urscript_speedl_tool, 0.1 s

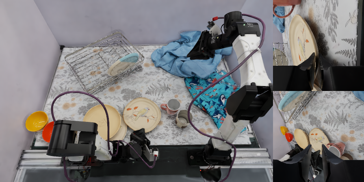R 239 567 530, -61 67 41, 74 67 -1, 21. L 16 829 255, 65 44 62, -4 84 -55, 7. Camera 849, -2 86 52, 100 2 0

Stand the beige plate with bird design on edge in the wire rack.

speedl(in_tool([0.000, 0.000, 0.000, 0.00, 0.00, 0.00]), a=5) # right
rq_move(195) # right
speedl(in_tool([0.017, -0.091, -0.077, 0.00, 0.00, 0.00]), a=5) # left
rq_move(255) # left
